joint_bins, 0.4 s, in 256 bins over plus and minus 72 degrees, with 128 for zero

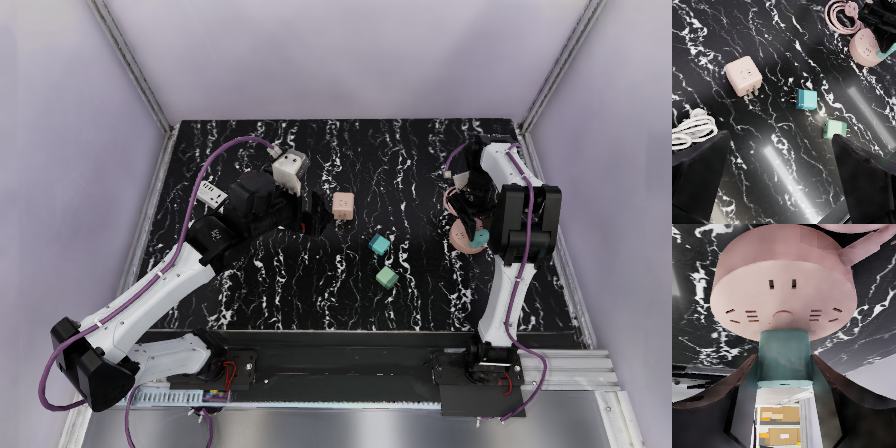R joints -2 123 98 -78 5 -22, 326 -346 62, -21 -7 -97, 35 -94 -1, 42. L joints -40 66 62 -22 1 -13, 275 65 267, 68 -59 -43, -56 -80 21, 86. Camera -161 1 955, 50 2 -87, 1 -100 -2

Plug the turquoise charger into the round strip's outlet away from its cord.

128 124 130 119 132 128 172 128 128 128 128 128 128 255
